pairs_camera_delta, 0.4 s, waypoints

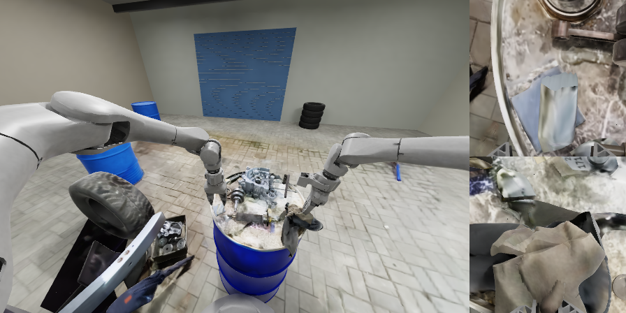R 342 269 667, -12 82 56, 47 -45 76, 12. L -88 246 716, 0 80 60, 100 3 -5, 56. Base. Camera 669, 0 -86 -51

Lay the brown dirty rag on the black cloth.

R: position x=-1 y=+7 z=+5 rotation rx=+0.0 ry=+0.1 rz=+0.1 grip=-12 | L: position x=+0 y=+0 z=+0 rotation rx=+0.0 ry=-0.1 rz=+0.2 grip=+1 | base forward=+0 left=+0 turn_left=+0.0
